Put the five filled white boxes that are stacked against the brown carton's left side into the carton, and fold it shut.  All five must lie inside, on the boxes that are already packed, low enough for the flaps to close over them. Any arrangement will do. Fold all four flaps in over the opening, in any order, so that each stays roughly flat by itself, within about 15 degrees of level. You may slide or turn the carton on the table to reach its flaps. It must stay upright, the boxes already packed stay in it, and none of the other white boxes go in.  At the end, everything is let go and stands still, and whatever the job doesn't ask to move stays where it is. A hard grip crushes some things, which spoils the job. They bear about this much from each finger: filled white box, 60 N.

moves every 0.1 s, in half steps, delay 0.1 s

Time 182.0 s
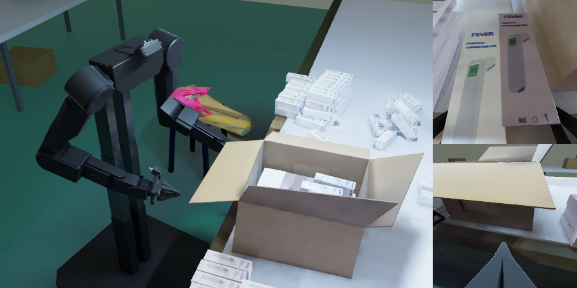C534 R466776571598514489488501401000e345744583 L549814646576557469462500408093e450753695

L503496508500498500460
L500498512500498500460
L501498509500498500460
L500498512500498500460
L477484519500500500490
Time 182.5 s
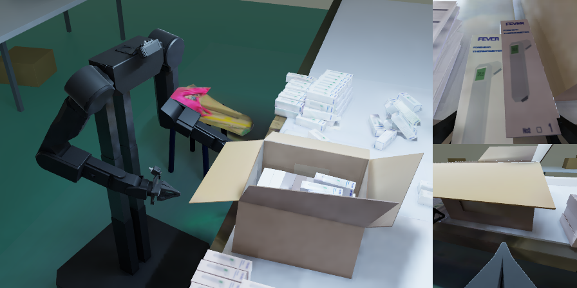C534 R466776571598514489488501401000e345744583 L550813646577556469463500407081e448753694

L452472530502504499490
L431466533
L428466533
L445464522
L448458516
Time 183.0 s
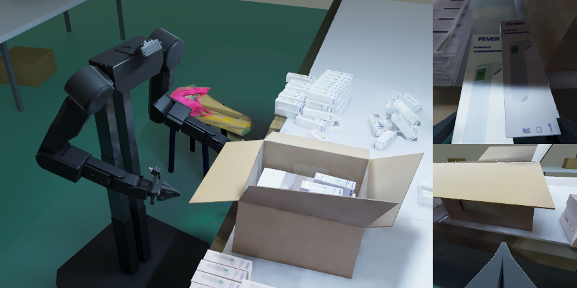C534 R465776571598514488488501401000e345744583 L537810652576558470462502408081e438750700

L441460515
L441466518
L436458526
L438442529
L457410534497498495490
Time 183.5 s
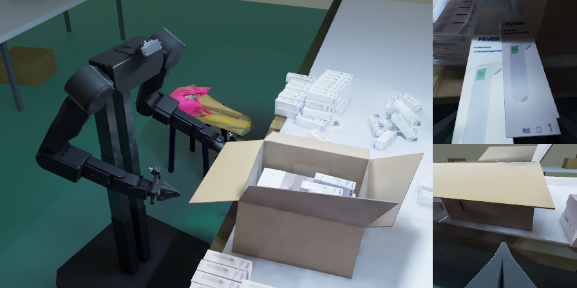C534 R465776571598514488488501401000e345744583 L523803658576557469461501408081e425744706

L479390534496498493490
L503368524494500487490
L510364520496502486490
L510366515499502487490
L509364511500502488490
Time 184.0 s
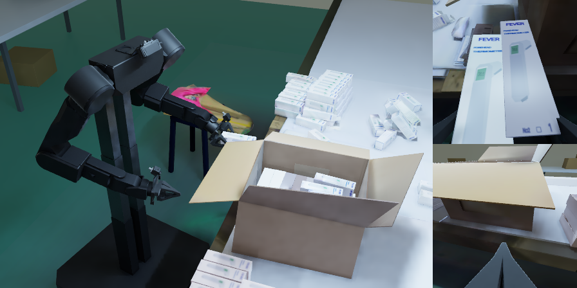C534 R465776571598514488488501401000e345744583 L519778666578555470464500407081e414734714

L510362501497504488490
L511360498497506488490
L509364499500504488490
L506364499500504488490
L503408493498506489490
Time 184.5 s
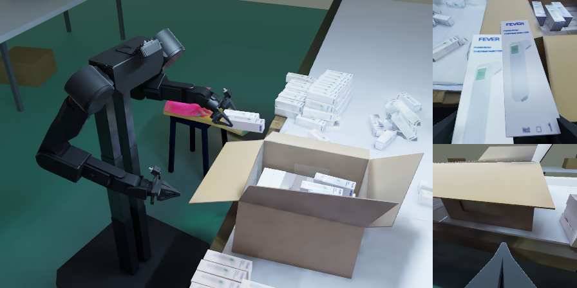C534 R465776571598514488488501401000e345744583 L520753667579553470465498406081e414729719

L501450494503506489490
L496490498
L494494499
L496494498
L496494498
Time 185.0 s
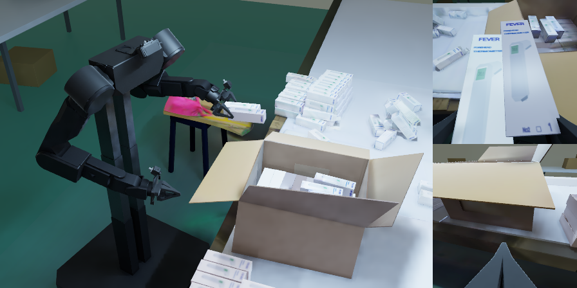C534 R465776571598514488488501401000e345744583 L521745667581549468464499407081e415728721

L498492497
L501492497
L501496497
hold
hold
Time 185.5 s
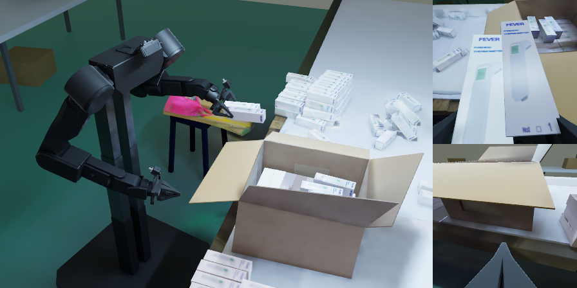C534 R465776571598514488488501401000e345744583 L521744667581549468463500407081e416729721

hold
L508500471
L519500443499500503490
L530494415
L537484411494502494490
L528492417
L527496418494500501490
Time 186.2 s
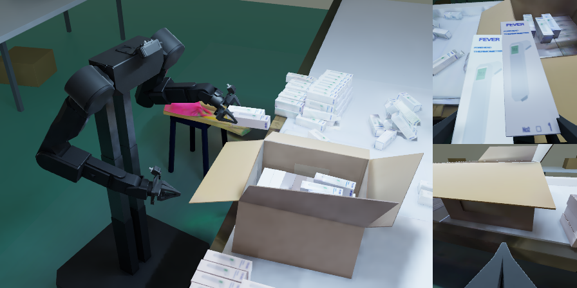C534 R466776571598514489488501401000e345744583 L525745655580551470463503407081e425739713

L529498418494500501490
L531502417495500503490
L530506420495500503490
L531506417495500503490
L531506417496500505490
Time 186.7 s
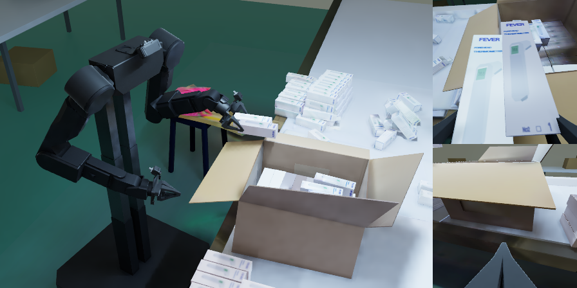C534 R466776571598514489488501401000e345744583 L531744638580552469462503407081e437751697

L532504414495500503490
L532502414
L529506414496502505490
L530506411497502507490
L532500414
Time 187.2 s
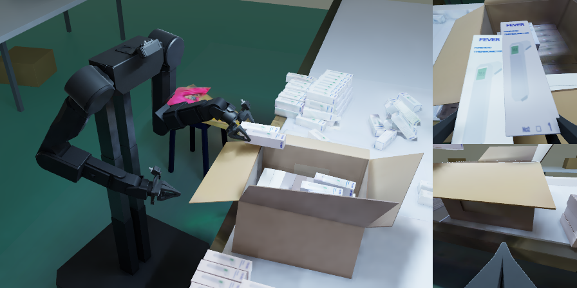C534 R466776571598514489488501401000e345744583 L537744621579553469462503407081e448757680

L529500409
L527504410498502504490
L530504411499502506490e556500435
L534504411499502506490e564496439
L534502411
